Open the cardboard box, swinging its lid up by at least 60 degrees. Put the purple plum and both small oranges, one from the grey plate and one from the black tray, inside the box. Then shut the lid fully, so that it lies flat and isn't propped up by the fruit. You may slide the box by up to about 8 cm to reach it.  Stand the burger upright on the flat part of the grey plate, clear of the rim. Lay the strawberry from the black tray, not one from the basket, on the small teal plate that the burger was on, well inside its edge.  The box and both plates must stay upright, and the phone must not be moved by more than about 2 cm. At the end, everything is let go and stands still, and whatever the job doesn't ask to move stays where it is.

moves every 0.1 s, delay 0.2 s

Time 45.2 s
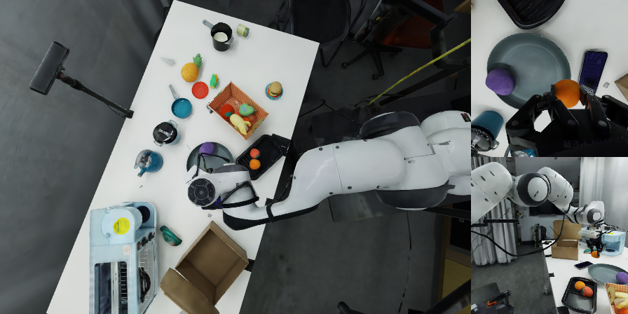C584 R471687238492600500515501401047e590590260

R484487461502485508490
R483489460502485508490
R484492459502485508490
R484493458502485508490
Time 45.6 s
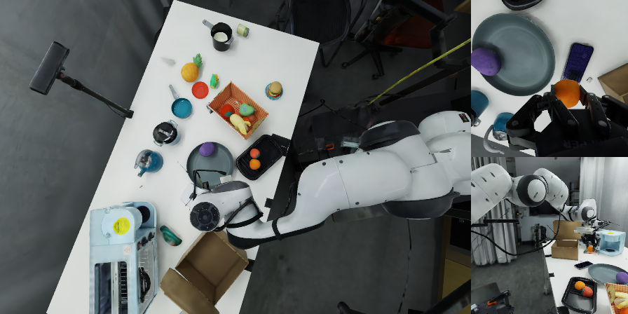C584 R468682226486599500526503404047e591590255

R486496457502485508490
R487498456502485509490
R490500456502485509490
R492501456502485509490
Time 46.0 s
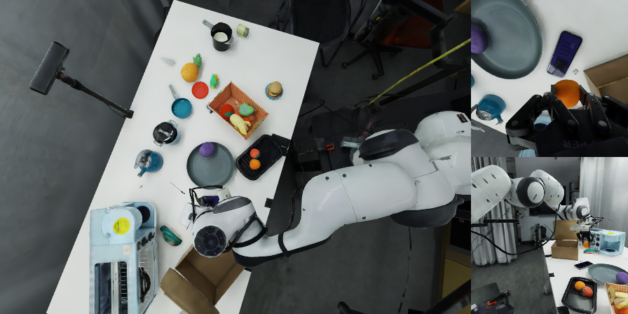C584 R466678213479598498539507408047e592591251

R496502456503485508490
R499502456503485508490
R502503456502485508490
R504505456502485508490
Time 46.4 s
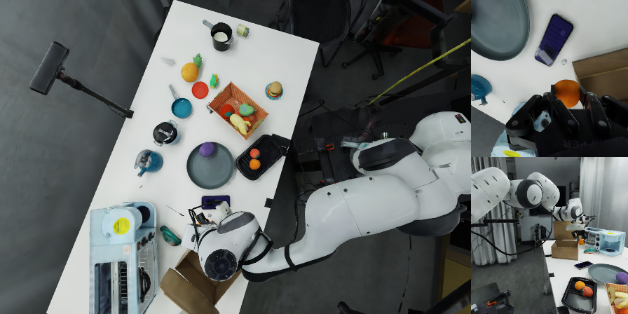C584 R466677199471596496550512414047e593592246

R507506457502485508490
R509507457502486508490
R510508457502485508490
R510509457503485508490
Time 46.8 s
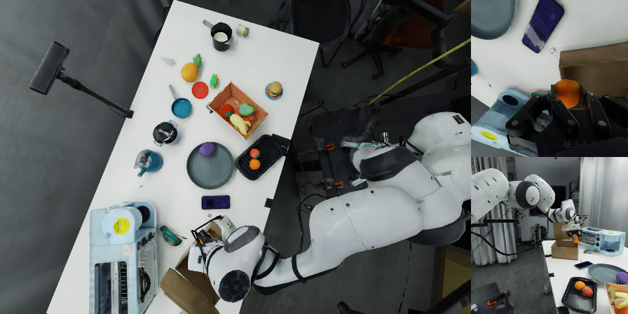C584 R468677184465593493560517421047e594592241

R507520465502487507490
R503531472502490505490
R497542484502493503490
R492549492501495503490
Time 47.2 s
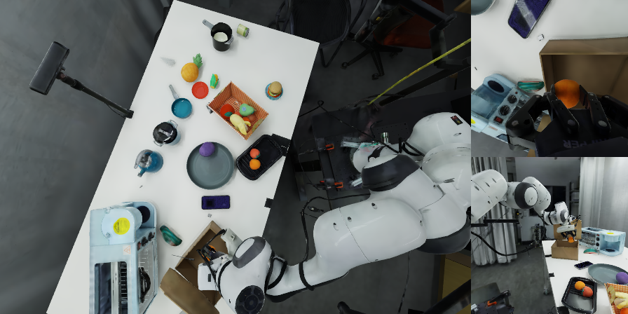C584 R472680170459591489568522430047e595594237

R487549496501497503490
R485545497501497503490
R485536496501498503490
R486529495501498503490
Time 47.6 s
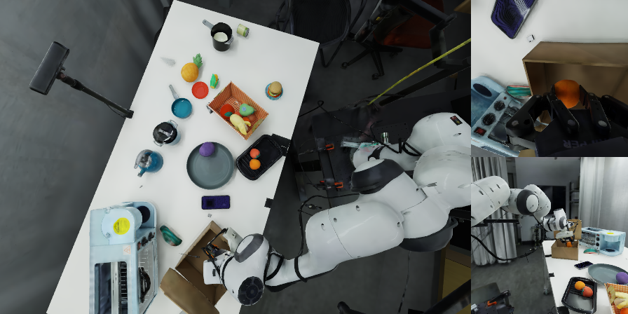C584 R473692169460591489569522431047e594599236

R487523495501498503490
R488520495501498504490
R488517496501498503490
R489515497501498503490
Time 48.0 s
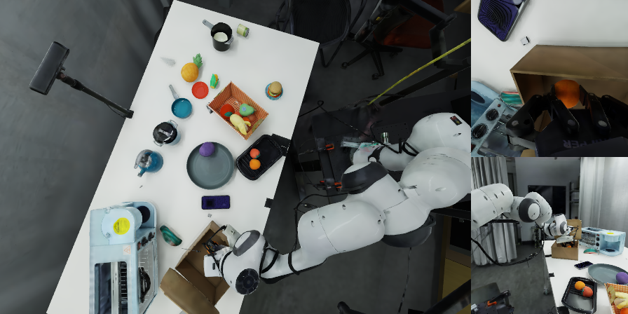C584 R471701168460591489569522431047e593607234

R490512498501498503490
R491512498501498503490
R491512499501498503490
R491512499501498503490
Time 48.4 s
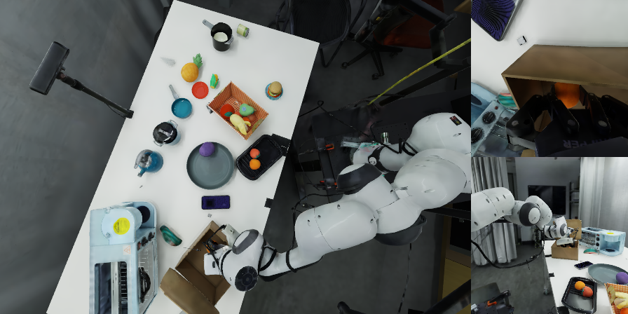C584 R470705167460591489569522431047e592611234

R492510499501498503490
R492508499501498503490
R493506499501498503490
R493505499501498502490
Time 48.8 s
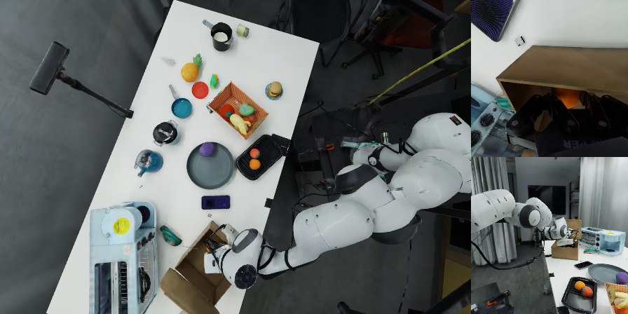C584 R470707167460591489569522431047e592614233

R493505499501498502522
R493505500501498502522
R495505500501498502522
R496504500501499501515
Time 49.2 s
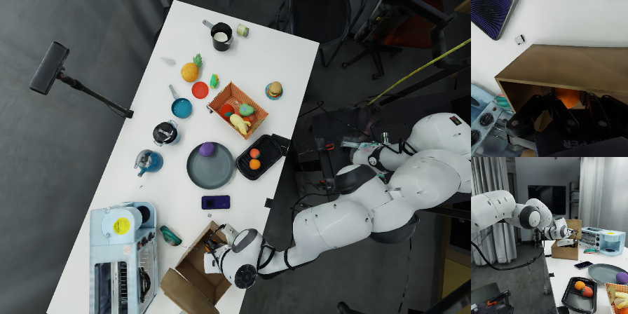C584 R469707167459590488570523432054e592615233

R498502499500499501506
hold
hold
hold
